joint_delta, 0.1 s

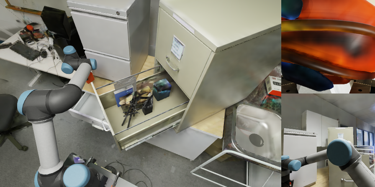R joints -153 -50 68 -110 -94 45, 623 443 130, 6 -4 -100, -32 -95 2, 52. Camera 24 -355 1105, 53 25 -81, 42 -91 -1

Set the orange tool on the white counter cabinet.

R503536501462516520460
